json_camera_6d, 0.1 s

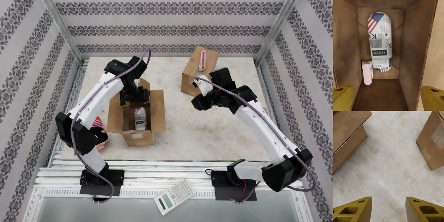R 137 -51 820, -41 -2 91, 76 -57 33, 34. L -133 -38 853, 8 39 92, 99 -13 -3, 67. Camera 934, -1 -50 -87
{"right": {"position": [0.137, -0.051, 0.820], "rotation": [-0.511, -0.825, -0.242, 0.757, -0.565, 0.329], "gripper": 0.034}, "left": {"position": [-0.133, -0.038, 0.853], "rotation": [-0.103, -0.912, 0.397, 0.991, -0.126, -0.033], "gripper": 0.067}}

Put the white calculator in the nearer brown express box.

{"right": {"position": [0.137, -0.051, 0.820], "rotation": [-0.511, -0.825, -0.241, 0.757, -0.565, 0.329], "gripper": 0.034}, "left": {"position": [-0.121, -0.032, 0.777], "rotation": [-0.036, -0.972, 0.234, 0.993, -0.062, -0.103], "gripper": 0.066}}
